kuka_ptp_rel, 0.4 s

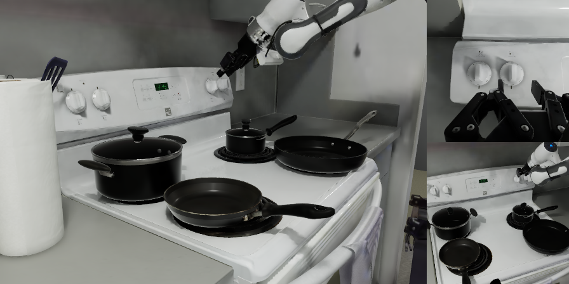R joints -7 21 7 -98 -17 165 18, 822 -6 259, 72 -7 -69, 10 100 1, 51. Camera 211 1130 335, 48 -84 -24, -87 -50 0

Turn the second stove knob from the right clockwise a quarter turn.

PTP_REL {A1 0.22, A2 0.05, A3 -0.25, A4 -0.06, A5 0.17, A6 0.10, A7 -0.10}
GRIP(51.2)
